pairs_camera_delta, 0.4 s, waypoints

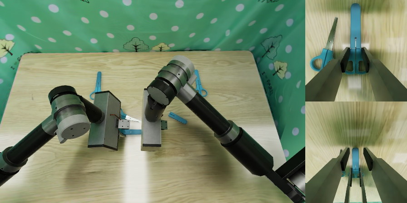R -20 99 586, -12 39 91, 0 92 -39, 27. L -101 103 601, 25 38 89, 1 92 -39, 21. Camera 621, 3 -39 -92

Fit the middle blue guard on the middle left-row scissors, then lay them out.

R: position x=+40 y=-4 z=+0 rotation rx=+0.1 ry=+1.1 rz=+0.0 grip=-1 | L: position x=+0 y=-22 z=-12 rotation rx=+0.2 ry=-2.7 rz=-7.5 grip=-5
